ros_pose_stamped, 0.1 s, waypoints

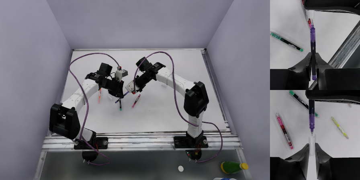R 308 50 141, -16 65 -74, 65 64 42, 13. L 254 116 146, 13 -65 -75, -63 -64 44, 9. Camera -167 45 951, 49 -1 -87, -1 -100 0
right_pose: {position: {x: 0.3076, y: 0.0500, z: 0.1407}, orientation: {x: -0.300, y: -0.884, z: -0.304, w: 0.192}}
right_gripper: {position: 0.0133}
left_pose: {position: {x: 0.2544, y: 0.1162, z: 0.1460}, orientation: {x: 0.887, y: -0.294, z: 0.177, w: 0.308}}
left_gripper: {position: 0.0088}

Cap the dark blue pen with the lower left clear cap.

right_pose: {position: {x: 0.3056, y: 0.0520, z: 0.1427}, orientation: {x: -0.303, y: -0.881, z: -0.306, w: 0.196}}
right_gripper: {position: 0.0000}
left_pose: {position: {x: 0.2539, y: 0.1158, z: 0.1456}, orientation: {x: 0.887, y: -0.295, z: 0.176, w: 0.310}}
left_gripper: {position: 0.0000}
